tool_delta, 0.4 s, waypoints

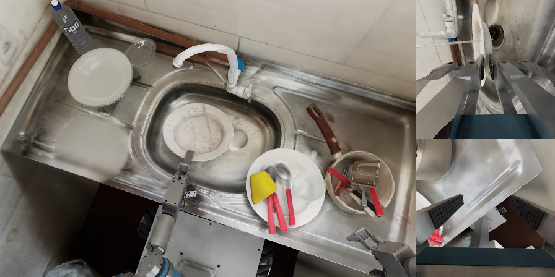R 412 852 -93, 0 100 1, 50 1 -87, 93. L -58 901 186, 20 56 81, -14 83 -54, 9. Camera 912, 0 96 26, 100 0 0

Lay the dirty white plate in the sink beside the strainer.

R502501500500500500500 L500517511485501500515
